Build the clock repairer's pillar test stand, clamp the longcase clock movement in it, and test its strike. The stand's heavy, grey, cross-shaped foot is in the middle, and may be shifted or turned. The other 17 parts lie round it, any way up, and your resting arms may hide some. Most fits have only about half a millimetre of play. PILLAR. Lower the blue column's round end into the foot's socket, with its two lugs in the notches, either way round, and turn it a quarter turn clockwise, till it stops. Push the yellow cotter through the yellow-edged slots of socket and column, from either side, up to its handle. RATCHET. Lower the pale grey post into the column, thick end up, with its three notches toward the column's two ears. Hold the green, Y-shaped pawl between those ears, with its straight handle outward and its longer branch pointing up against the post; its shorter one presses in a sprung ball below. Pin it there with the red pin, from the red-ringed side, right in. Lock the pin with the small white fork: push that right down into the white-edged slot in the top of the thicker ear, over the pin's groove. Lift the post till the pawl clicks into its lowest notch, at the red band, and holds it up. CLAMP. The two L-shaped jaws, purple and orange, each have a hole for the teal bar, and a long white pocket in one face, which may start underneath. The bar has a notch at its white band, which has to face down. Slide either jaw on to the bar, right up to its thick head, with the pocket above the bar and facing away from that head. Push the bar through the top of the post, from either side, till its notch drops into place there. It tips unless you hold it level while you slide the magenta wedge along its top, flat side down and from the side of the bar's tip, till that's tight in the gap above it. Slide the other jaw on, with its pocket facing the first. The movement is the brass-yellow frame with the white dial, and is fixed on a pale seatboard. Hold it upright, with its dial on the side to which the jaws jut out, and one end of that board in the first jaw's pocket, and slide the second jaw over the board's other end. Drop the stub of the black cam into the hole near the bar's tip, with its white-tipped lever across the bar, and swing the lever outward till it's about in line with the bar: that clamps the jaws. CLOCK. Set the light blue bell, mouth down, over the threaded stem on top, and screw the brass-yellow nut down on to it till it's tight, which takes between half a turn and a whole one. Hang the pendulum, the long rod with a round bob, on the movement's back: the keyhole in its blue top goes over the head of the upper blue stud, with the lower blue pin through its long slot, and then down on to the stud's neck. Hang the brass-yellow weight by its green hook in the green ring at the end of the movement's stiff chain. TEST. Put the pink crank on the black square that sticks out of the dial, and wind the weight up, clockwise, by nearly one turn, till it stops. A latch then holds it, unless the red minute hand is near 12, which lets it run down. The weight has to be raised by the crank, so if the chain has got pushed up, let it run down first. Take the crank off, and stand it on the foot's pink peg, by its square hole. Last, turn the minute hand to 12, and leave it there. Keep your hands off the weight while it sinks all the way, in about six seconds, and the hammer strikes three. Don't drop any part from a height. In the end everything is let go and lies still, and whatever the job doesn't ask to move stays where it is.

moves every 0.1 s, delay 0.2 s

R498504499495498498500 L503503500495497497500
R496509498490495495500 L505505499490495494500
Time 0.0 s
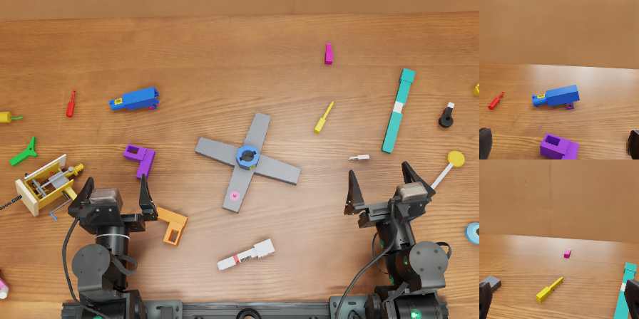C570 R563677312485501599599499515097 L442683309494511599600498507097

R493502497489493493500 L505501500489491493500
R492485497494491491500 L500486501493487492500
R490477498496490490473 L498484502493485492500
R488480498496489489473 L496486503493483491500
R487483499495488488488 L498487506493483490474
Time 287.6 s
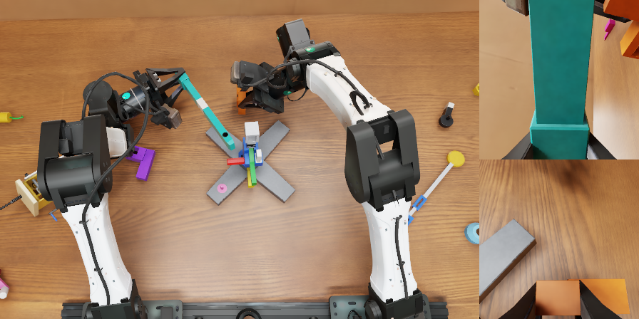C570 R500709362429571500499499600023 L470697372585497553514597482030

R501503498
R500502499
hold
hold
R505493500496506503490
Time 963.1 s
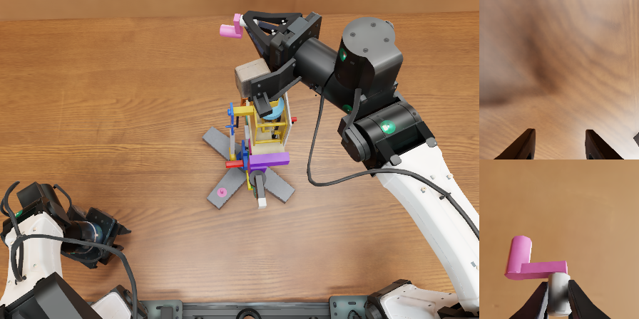C570 R500619347426510567492401506015 L439718284540591511539472588036

R474512490498505489490
R465513485497504487490
R476509489499503490490
R482513491499504490490
R482521489498503488490
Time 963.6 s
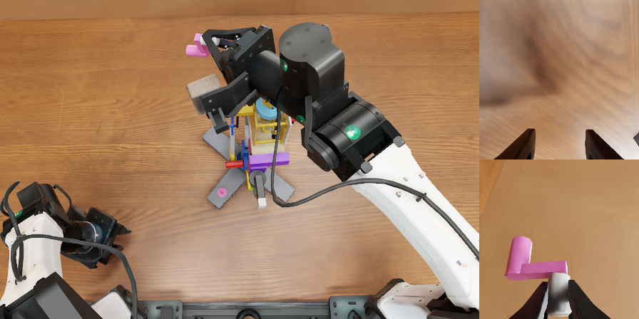C570 R487622341429523566480403512014 L439718284540591511539472588036

R475527485497502486490
R475532484496502484490
R478533485497502484490
R480532485497502484490
R487522489499502488490
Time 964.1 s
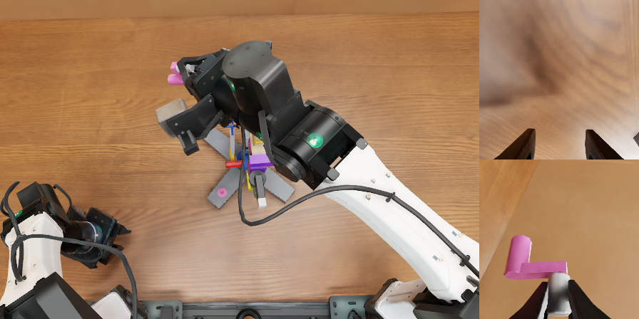C570 R478633336435539565464409520014 L439718284540591511539472588036

R489524490499501488490
R491529488499501486490
R488536485498501484490
R490527488499500488490
R494528491499501488490
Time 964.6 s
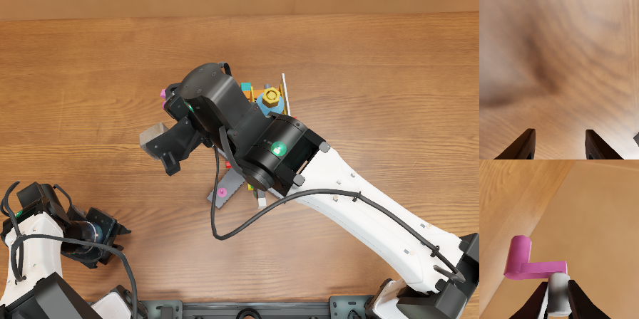C570 R473643332442552563452416525015 L439718284540591511539472588036

R498531490498501486490
R497539487496501484490
R498544486495501483490
R501543487495501483490
R503539487496501484490
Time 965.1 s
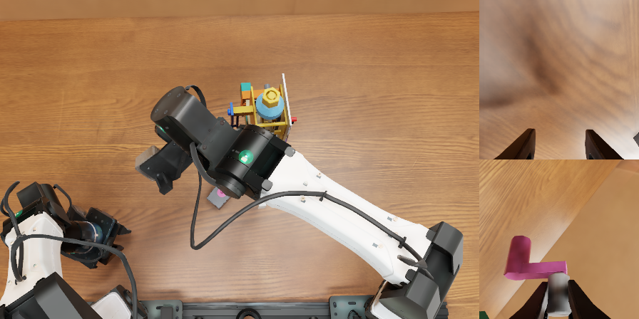C570 R471660327455567559436430531015 L439718284540591511539472588036

R506538486496501484490
R508539485496501482490
R509536485496501483490
R510537485497501482490
R513536484497501482490
